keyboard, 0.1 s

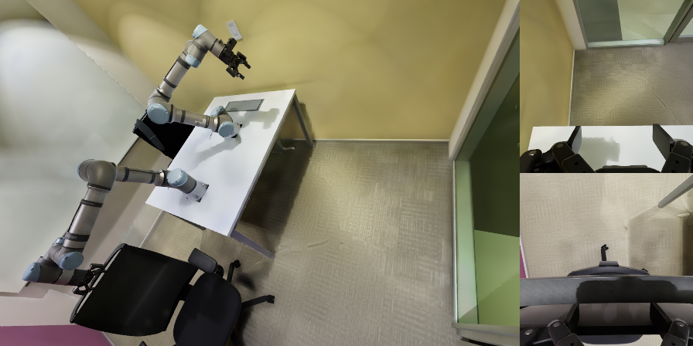R -1301 772 166, 0 100 1, 48 -1 88, 87. L -334 544 1138, 45 87 -20, -42 1 -91, 87. Camera 970, -35 74 57, 91 42 0

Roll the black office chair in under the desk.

R> d6 s3
